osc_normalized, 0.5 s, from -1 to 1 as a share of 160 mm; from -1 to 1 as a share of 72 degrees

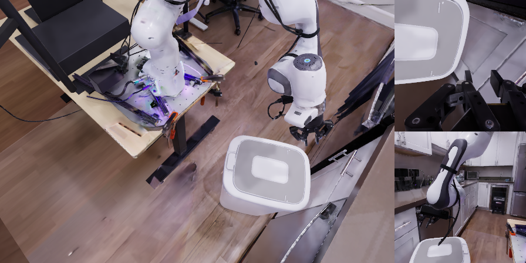R 618 122 -97, 47 4 -88, 68 62 39, 33. Camera 516 -398 626, -30 34 -89, 75 66 0

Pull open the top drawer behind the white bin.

[0.341, 0.185, 0.134, 0.077, -0.092, -0.283, 0.24]
